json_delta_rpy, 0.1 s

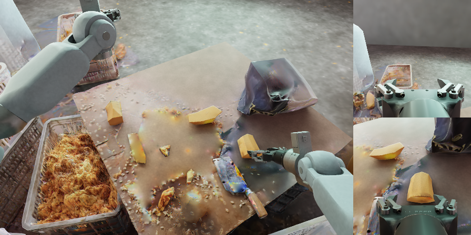R 723 -339 101, 59 35 -73, 40 -91 -12, 82. L 907 280 483, 86 41 -29, 43 -90 0, 93. Camera 187 -134 866, 63 13 -76, 20 -98 0

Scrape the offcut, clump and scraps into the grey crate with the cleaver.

{"right": {"position": {"x": -14.8, "y": -1.0, "z": 0.3}, "rotation": {"roll": 1.7, "pitch": -1.6, "yaw": 0.3}, "grip": 0.70}, "left": {"grip": 0.93}}
